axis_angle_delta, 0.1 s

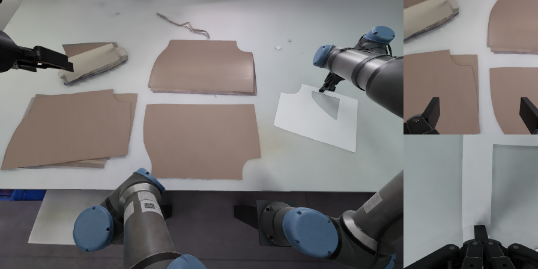R 612 -613 15, 0 0 -100, -94 35 0, 0. L 376 364 423, 49 -1 -87, 0 -100 0, 88. Camera 72 -9 746, 37 2 -93, 1 -100 -1

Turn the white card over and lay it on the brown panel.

right position: 0.0 0.0 0.0; rotation: 0.27 0.96 0.03 0.2; gripper: 4.0
